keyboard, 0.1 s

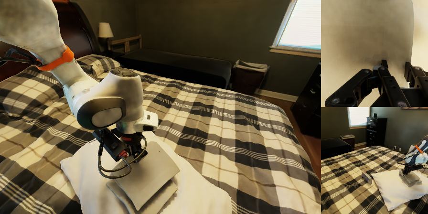R -83 475 373, 0 100 2, -71 -2 71, 28. Camera 605, 2 54 84, 100 -4 0

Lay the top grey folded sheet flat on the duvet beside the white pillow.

> a18 r4 w15 x28
